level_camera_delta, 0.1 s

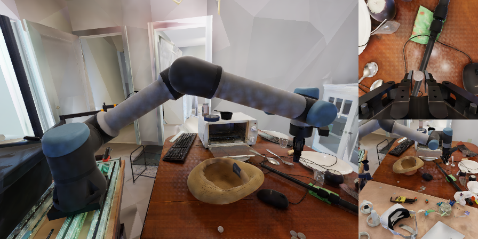R 505 360 571, 5 100 1, -63 3 -77, 17. Camera 492, -1 27 96, 100 5 0

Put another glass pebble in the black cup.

R477457615502494497483
